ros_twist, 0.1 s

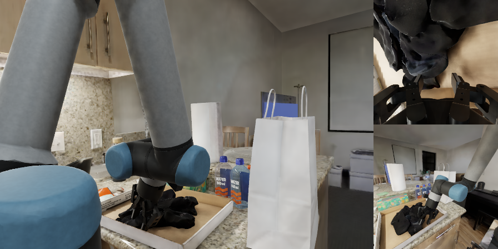R 339 257 43, 1 43 -90, -17 -89 -43, 46. Camera -86 -268 366, 78 62 -6, 62 -78 -3

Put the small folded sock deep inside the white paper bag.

twist: {linear: {x: 0.000, y: 0.006, z: -0.007}, angular: {x: 0.00, y: 0.00, z: 0.00}}
gripper: {position: 0.046}
